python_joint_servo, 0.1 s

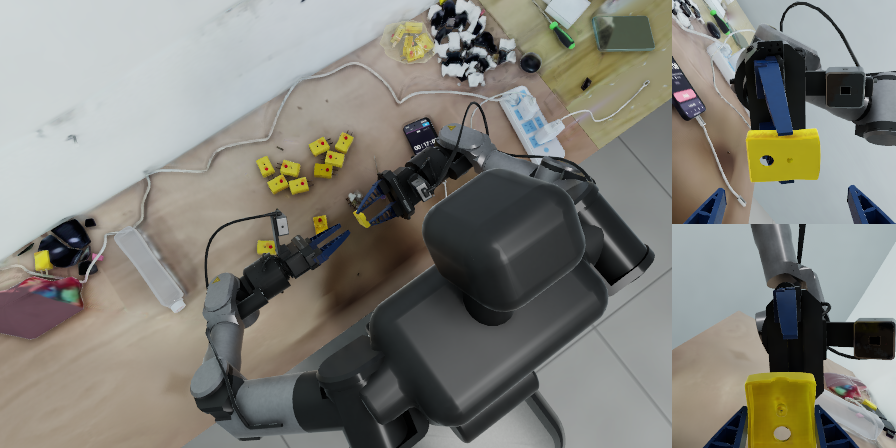R joints -21 -31 30 -62 43 -82 -60, 275 -10 178, -8 99 11, 87 2 50, 33. L joints -32 52 -65 -73 -7 -67 -13, 277 57 183, 0 -100 0, -51 0 86, 60. Camera 78 207 1336, 19 -13 -97, -57 -82 0
right.servo_j([-0.361, -0.546, 0.525, -1.087, 0.745, -1.438, -1.055])
right.gripper.move(0.033)
left.servo_j([-0.556, 0.912, -1.129, -1.279, -0.130, -1.170, -0.220])
left.gripper.move(0.060)

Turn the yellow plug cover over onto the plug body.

right.gripper.move(0.021)
left.servo_j([-0.562, 0.908, -1.145, -1.276, -0.118, -1.170, -0.216])
left.gripper.move(0.061)
